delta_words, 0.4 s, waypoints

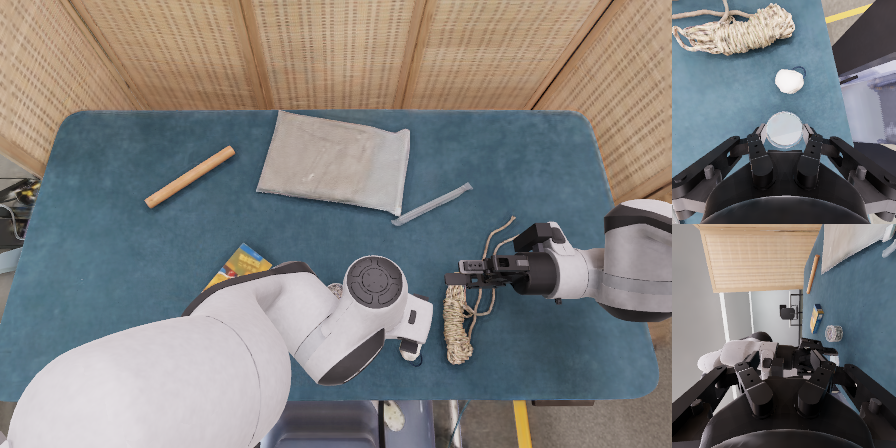R 210 667 164, -100 -1 0, -1 100 -1, 78. L 79 796 87, 9 99 -6, -30 -3 -95, 56. Camera 860, 0 93 36, 100 0 0

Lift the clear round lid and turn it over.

R close 1 L left 22 up 36 away 19 tipnear 15 ccw 7 tipright 21 close 40
